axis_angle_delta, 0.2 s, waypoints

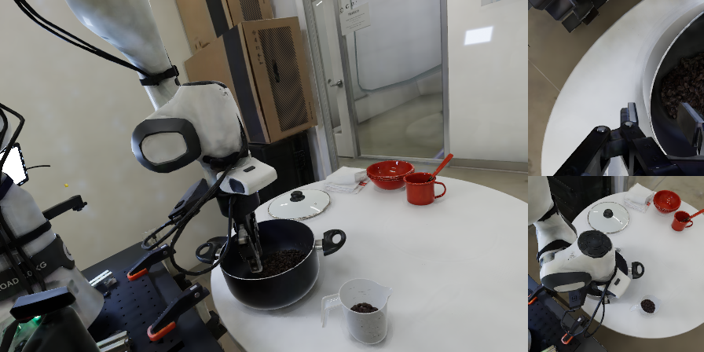R 328 -112 157, -1 0 -100, 62 79 0, 44. Camera 133 -522 474, 51 80 -32, 77 -59 -24

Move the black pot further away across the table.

position: 0.5 -0.3 -4.0; rotation: -0.76 -0.57 0.30 0.8; gripper: 4.4
